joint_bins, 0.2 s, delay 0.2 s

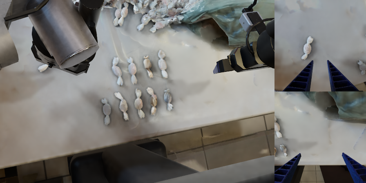R joints -48 -79 56 -130 -74 79 -26, 239 -259 101, 0 0 -100, 1 -100 0, 103. L joints -64 59 -73 -109 71 76 50, 309 181 51, 0 0 -100, -48 -88 0, 36. Camera 177 173 718, 6 -25 -97, -17 -96 24

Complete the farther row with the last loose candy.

128 128 128 128 128 128 128 254 127 129 127 133 131 126 148 90
